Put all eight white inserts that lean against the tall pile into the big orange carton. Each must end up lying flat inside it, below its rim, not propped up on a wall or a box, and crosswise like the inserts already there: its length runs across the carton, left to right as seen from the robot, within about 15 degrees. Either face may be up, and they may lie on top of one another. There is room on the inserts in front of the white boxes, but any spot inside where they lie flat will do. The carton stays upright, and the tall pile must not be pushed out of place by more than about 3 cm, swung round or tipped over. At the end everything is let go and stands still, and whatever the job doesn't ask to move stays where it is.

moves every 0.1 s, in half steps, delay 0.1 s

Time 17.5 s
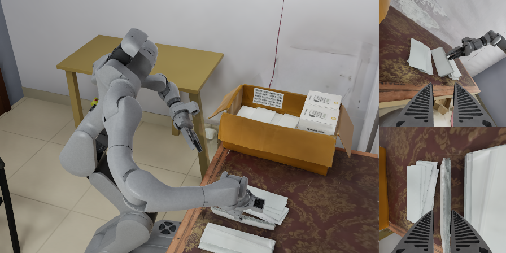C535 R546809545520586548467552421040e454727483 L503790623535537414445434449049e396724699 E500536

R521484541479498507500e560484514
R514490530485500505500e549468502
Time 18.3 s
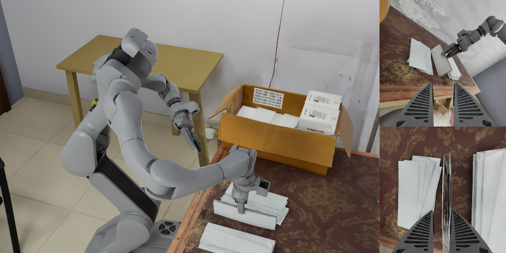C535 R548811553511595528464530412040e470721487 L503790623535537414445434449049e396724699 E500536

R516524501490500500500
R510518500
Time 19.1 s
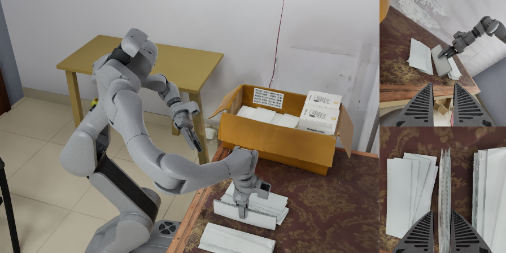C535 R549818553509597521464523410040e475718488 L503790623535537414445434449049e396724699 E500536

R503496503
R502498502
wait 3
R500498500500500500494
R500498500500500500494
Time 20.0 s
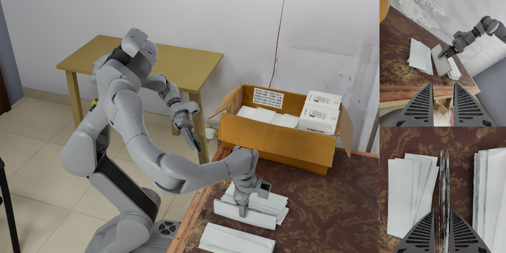C535 R550818554509597521463523410031e475718488 L503790623535537414445434449049e396724699 E500536

R500500500500500500488
R500500500500500500489
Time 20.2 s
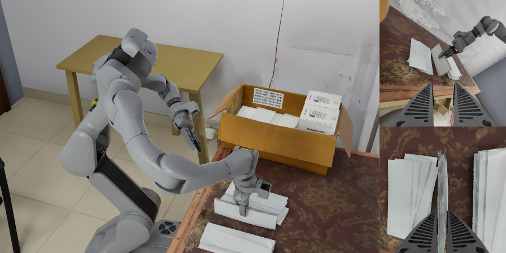C535 R550818553509597521463523410021e475718488 L503790623535537414445434449049e396724699 E500536

R500500500500500500490
R500500500500500500491
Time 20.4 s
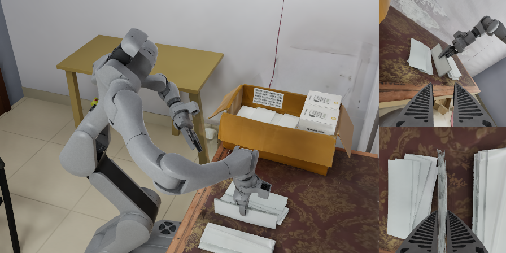C535 R550818553509597521463523410018e475718488 L503790623535537414445434449049e396724699 E500536

R498500500500500500491
R498500500500500500494
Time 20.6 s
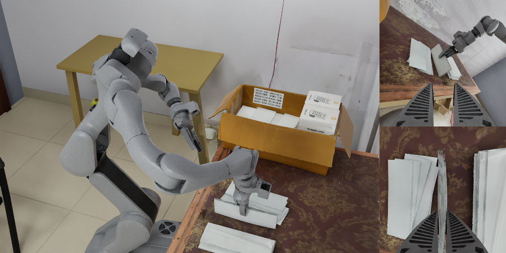C535 R550818554509597521463523410017e475718488 L503790623535537414445434449049e396724699 E500536

R500500500500500500504
R500482500503498497500 L504490499498504500500
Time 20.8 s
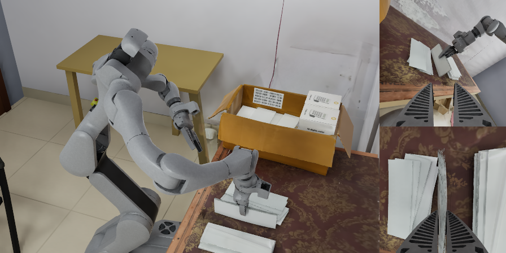C535 R550818554509597521463523410017e475718488 L503790623535537414445434449049e396724699 E500536

R500464500509496494500 L508478498496506501500
R498426502518492488500 L515452493493510504500
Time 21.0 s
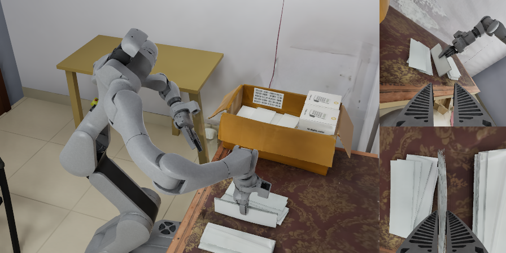C535 R550815554511597523464525410017e474717487 L504789623534536413444434450049e397724700 E500536

R497396503525490482500e445446452 L520430488489516506500
R490386512534486476500e422450451 L527412482488522509500e584526560
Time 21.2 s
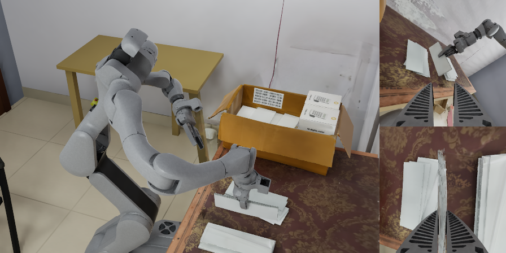C535 R550807556514594531469534411017e470714484 L505784623531534411444431454049e401726703 E500536

R487386523541484471500 L531404483486522509500e602524566
R479398527542482469500 L536410486488522509500
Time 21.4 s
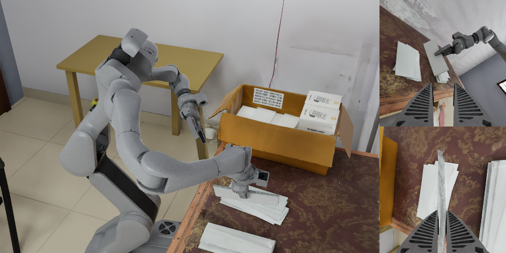C535 R550797558519589541475545414017e465710480 L507776621525530408444427461049e407728707 E500536

R469410529543482471500 L540410485486524509500
R466412532543482472500 L551412479485524507500e643514549
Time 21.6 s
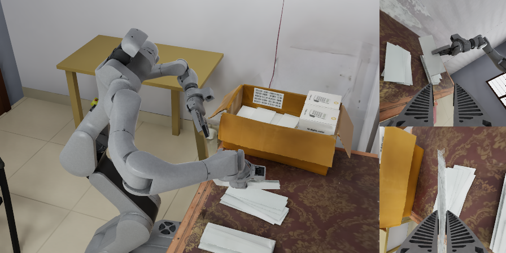C535 R550784562527578557488561422017e456707477 L510766620516526405444423469049e418731713 E500536

R466412534545480472500 L560416473485524507500e653496545
R469412535545480472500 L569434469488522509500
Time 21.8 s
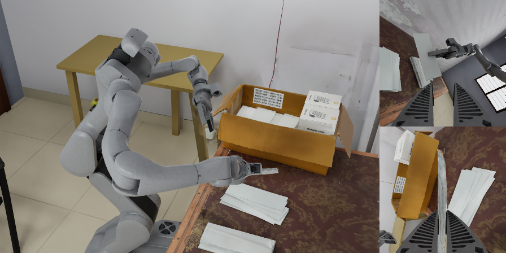C535 R547771568531560574504577436017e448706475 L515754616505518402445418483049e435733718 E500536

R471412535545482472500 L578438465487522507500
R476412534543484472500 L588442461487522505500e668460511
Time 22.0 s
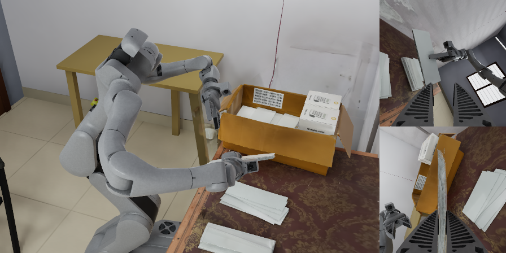C535 R543760572530543585518585451017e444706475 L522749612496512401448415492049e451733720 E500536

R479410535543484471500 L591442458487520505500e666442502
R484424530537486474500 L588452461490516502500
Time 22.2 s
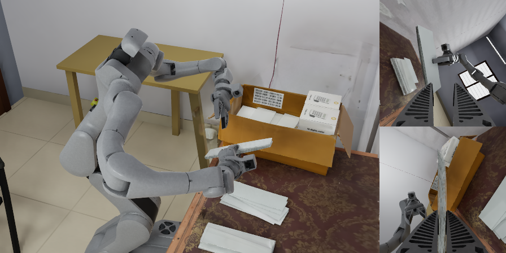C535 R541749576528525593530589466017e442707475 L528744607486506401451413501049e468730720 E500536

R485438528532488479500e508532509 L580448461488514501500
R488458521523490485500e510532508 L551462459491506498500
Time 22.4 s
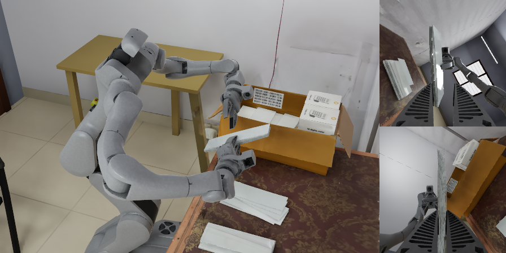C535 R540740579525510596540589480017e442709475 L535741603480502402454411508049e481727718 E500536

R485482517517492492500 L528470457497502495500e541480489
R494494509509496496500 L499490457e524478499
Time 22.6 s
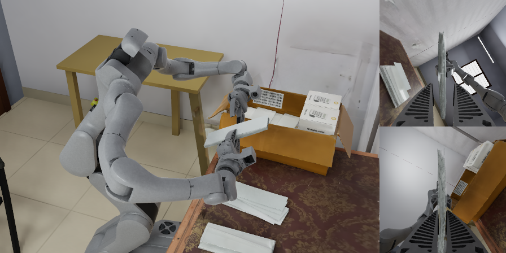C535 R538736581522501597545589489017e443712476 L540737598478499402454412511049e489726716 E500536

R499500504 L505496466
R498506500 L496498464
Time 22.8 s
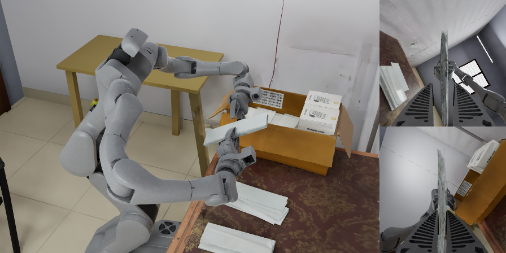C535 R538734581521498598546588491017e444713476 L540737595477499403454412511049e491724715 E500536

R498506500 L492496463e508492500
R498506500 L491496469e509480504
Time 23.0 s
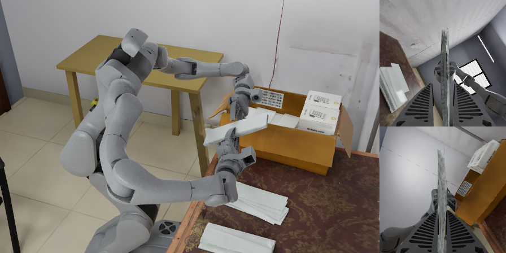C535 R538734582521498598546588492017e444713476 L539737590477500403454412511049e492725714 E500536

R498506500 L502498481
L502498491
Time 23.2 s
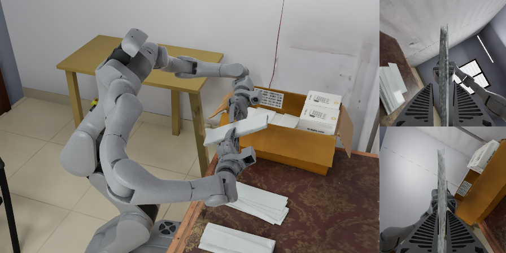C535 R538735582521498598546588492017e444713476 L538737587477500403454412511049e493723715 E500536

hold
hold
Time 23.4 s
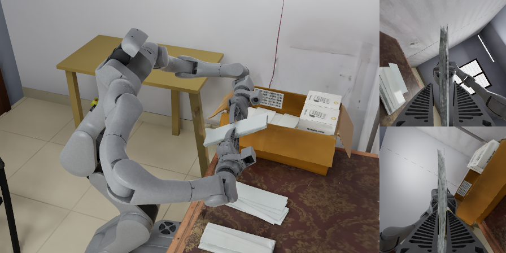C535 R538735582521498598546588492017e444713476 L538737587478500403453412511049e493723715 E500536

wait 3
L500500500500500500494
L500500500500500500494
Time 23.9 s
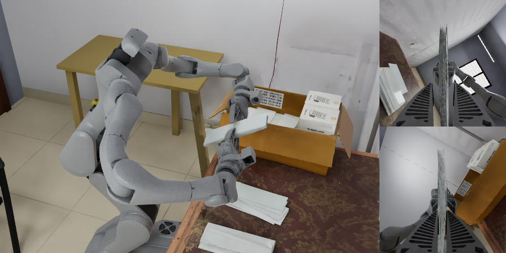C535 R538735582521498598546588491017e444713476 L538736587478500403453412511048e493723715 E500536

L500500500500500500488
L500500500500500500488
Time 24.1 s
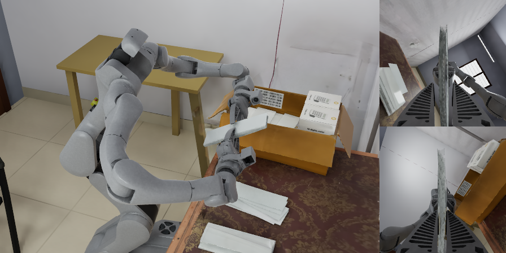C535 R538735582521498598546588491017e444713476 L538736587478500403453412511043e493723715 E500536

L500500500500500500488
L500500500500498500488
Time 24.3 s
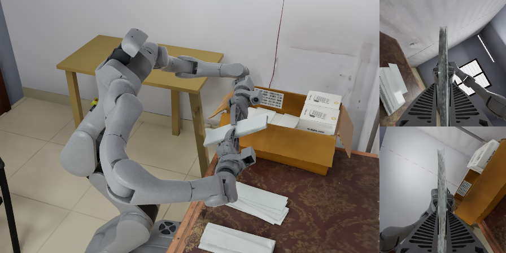C535 R538735582521498598546588491017e444713476 L538736587478500403453412511032e493723714 E500536

L500500500500498500488
L498502500500500502489
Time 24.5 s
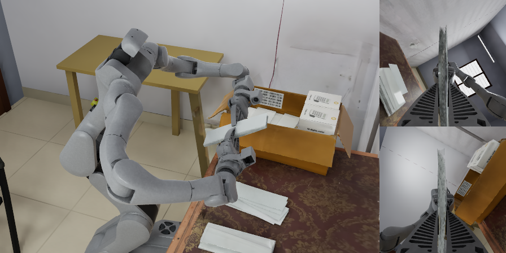C535 R538735582521498598546588492017e444713476 L539736586478500402453412511022e493723715 E500536

L498500500500500502490
L498500502500500500491
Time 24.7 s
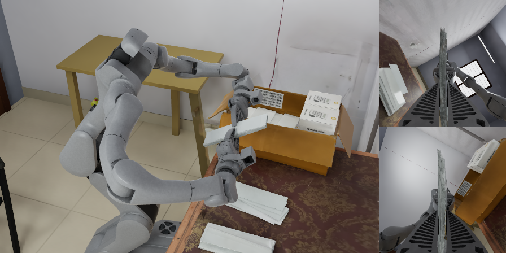C535 R538735582521498598546588492017e444713476 L539737586478500402453412510016e493723715 E500536

L498500502498500500492
L498498500498500500495
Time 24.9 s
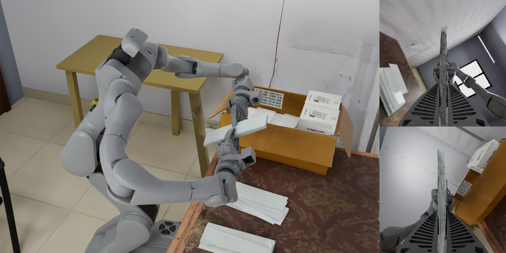C535 R538735582521498598546588492017e444713476 L539737586478500402453412510016e493723715 E500536

L498498500500500500495
L498498500500500500504
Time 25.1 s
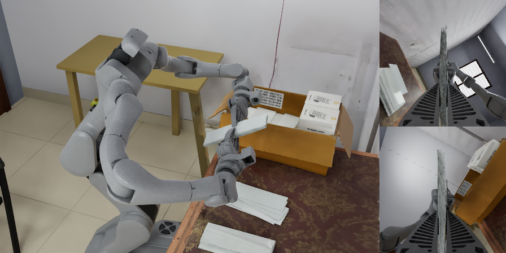C535 R538735582521498598546588492017e444713476 L539737586478500402453412511016e493724715 E500536

hold
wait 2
R500500500498500500534
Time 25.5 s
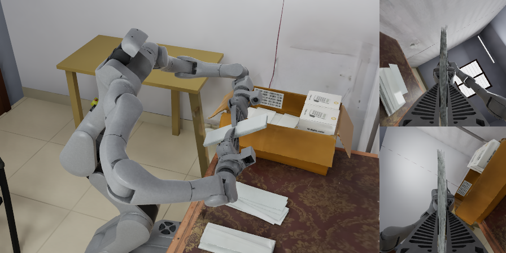C535 R538735582521498598546588492017e444713476 L539737586478500402453412511016e493724715 E500536

R500500500498500500534
R500496500500500500520
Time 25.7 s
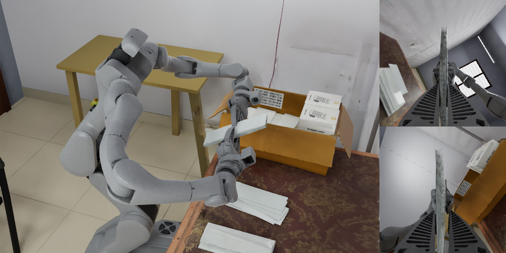C535 R538735582521499598546588491030e444713476 L539737586478500402453412511016e493724715 E500536

R498496500
R498496500
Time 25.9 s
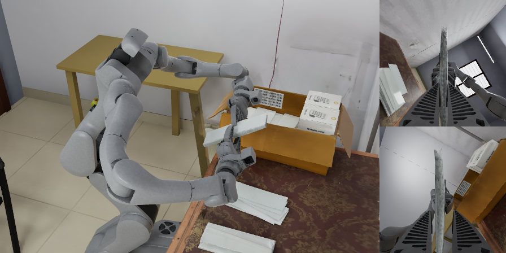C535 R538736582521499598546588491049e444713476 L538736586478499402453412511016e493724715 E500536

R498496500
hold
R498496490 L503502516500498502500
R495498478 L506502529501496504500
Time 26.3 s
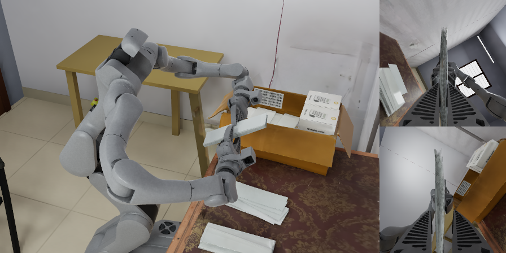C535 R538736581521499598546588491049e444713476 L538736586478499402453412511016e493724715 E500536

R494502460 L516502564502488508500
R492504451 L523504591504480509500e447432548
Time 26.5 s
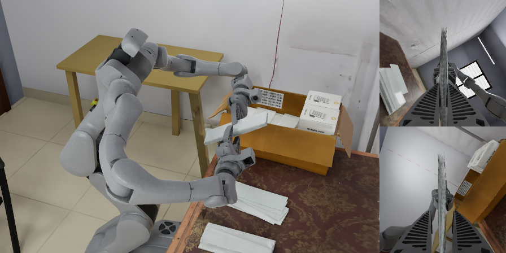C535 R537734579521498598546588492049e443712476 L540735591481499402454412510015e490721717 E500536

R496504460 L534520603506470517500e431426549
R498504472 L545532607509464523500
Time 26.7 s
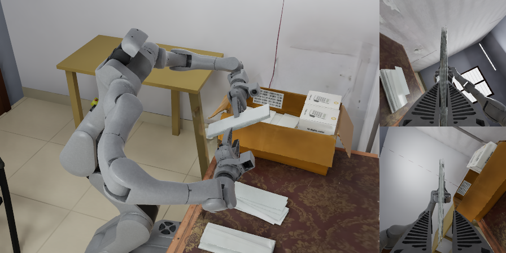C535 R536735575521498598546589492049e442711476 L543733601490498401456410506015e484715722 E500536

R499504486 L551548606510458529500
R501504494 L555550603511454530500
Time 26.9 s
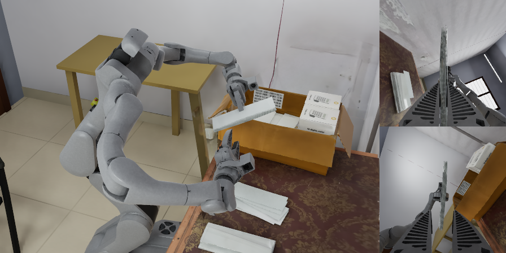C535 R535735573521498598546589492049e441711476 L548733609499500400460408501015e478710725 E500536

R501502496 L553552603509454531500
R501502496 L553550603507454531500
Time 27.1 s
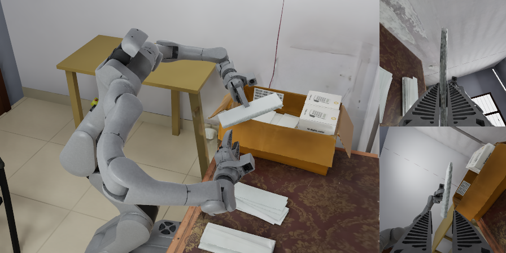C535 R535735572521498598546589492049e441711476 L556736622520504402471405490015e467708728 E500536

R502504498 L555544605506452529500
L557540606508452527500
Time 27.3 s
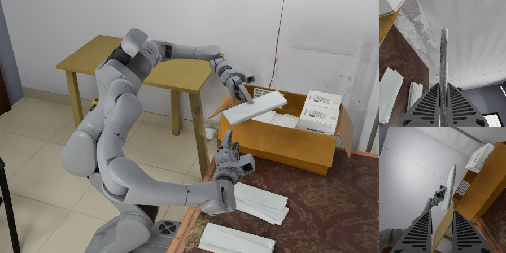C535 R536735572521498598546589492049e441711476 L562739632535509407483403484015e458708730 E500536

L557540606508452529500
L559538606506452529500
